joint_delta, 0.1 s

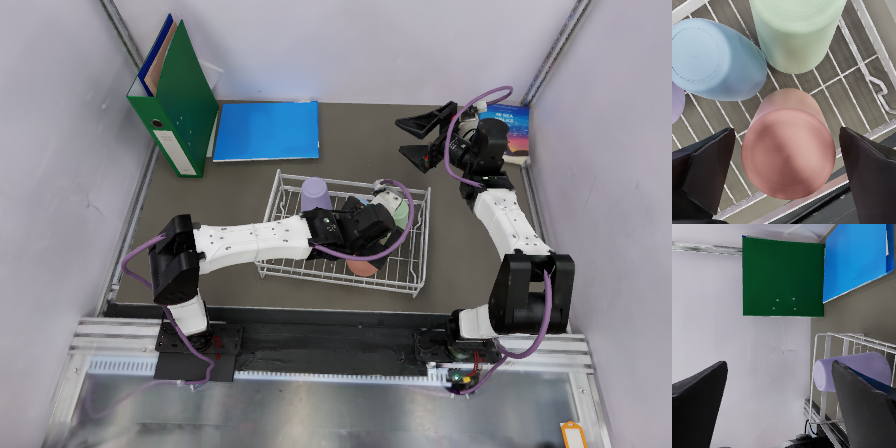R joints 1 79 56 13 -42 73, 395 -157 297, 71 69 -14, 1 -20 -98, 86. L joints -70 101 81 -33 -24 -26, 205 -87 153, 57 -38 -73, -57 -82 -2, 86. Camera -191 -28 970, 47 2 -88, 3 -100 0

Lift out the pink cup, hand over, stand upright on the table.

R500500500499500500500 L501495480527501501500
